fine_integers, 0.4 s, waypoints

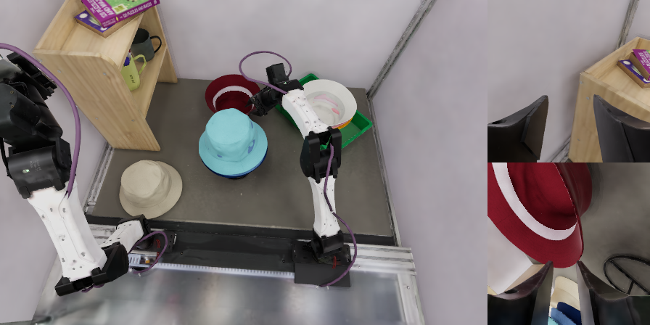R 508 -31 146, 42 43 -80, -55 -58 -60, 25. L 216 451 570, 73 66 19, 66 -75 9, 50. Camera -164 -47 958, 47 3 -88, 7 -100 0
50757,-3127,14613,-23513,9369,-3265,2543,21632,45068,57010,-15927,-6975,-19936,4994

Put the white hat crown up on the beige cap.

49755,-3535,15460,-23647,9242,-2994,2641,21656,45069,57010,-15929,-6989,-19945,5031
